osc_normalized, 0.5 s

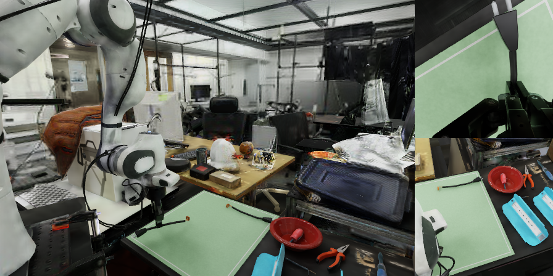R 399 161 59, 1 0 -100, 21 98 0, 7. Camera 146 -540 552, 55 80 -23, 82 -57 -2

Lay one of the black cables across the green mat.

[0.166, -0.080, 0.008, -0.005, 0.003, 0.571, 1.00]
